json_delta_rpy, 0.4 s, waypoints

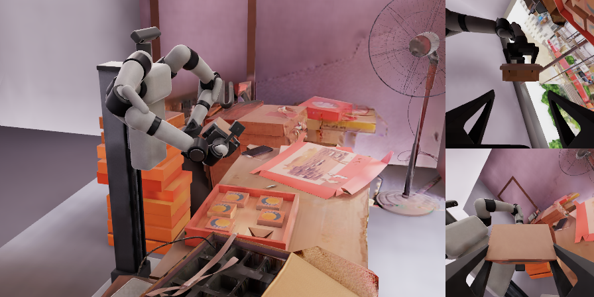R 345 -101 287, -26 94 23, 68 35 -64, 79. L 244 -4 232, 64 -71 29, 68 35 -64, 88. Camera 906 -1661 824, -32 88 -34, 94 34 0

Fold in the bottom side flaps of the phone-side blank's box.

{"right": {"position": {"x": -0.6, "y": -0.7, "z": -2.2}, "rotation": {"roll": -0.6, "pitch": 0.2, "yaw": 0.0}, "grip": 0.85}, "left": {"position": {"x": 6.6, "y": -8.9, "z": 3.6}, "rotation": {"roll": 0.1, "pitch": -0.3, "yaw": -0.5}, "grip": 1.00}}
